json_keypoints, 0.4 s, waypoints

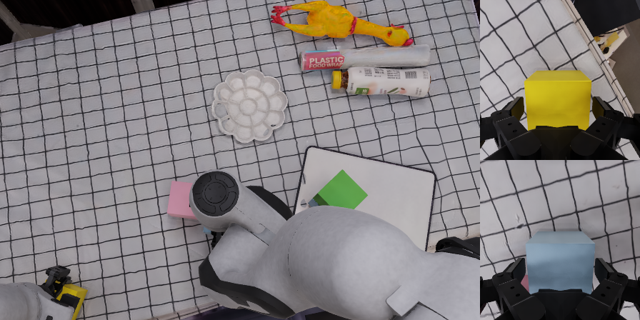R 342 -9 56, 0 1 -100, -97 25 0, 85. L 233 352 59, 0 0 -100, -86 52 0, 85. Camera 230 -26 1096, 21 -4 -98, -19 -98 0
{"right": {"points": [341.7, -9.6, 175.5, 392.3, -22.0, 55.3, 290.7, 4.7, 55.8]}, "left": {"points": [233.4, 352.5, 179.2, 188.4, 379.3, 59.2, 278.3, 325.1, 59.3]}}

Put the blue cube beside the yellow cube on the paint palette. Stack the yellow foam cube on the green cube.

{"right": {"points": [341.7, -7.9, 169.7, 392.6, -20.7, 49.7, 291.2, 5.9, 49.6]}, "left": {"points": [233.1, 353.2, 170.9, 188.3, 380.1, 50.9, 278.3, 326.2, 51.0]}}
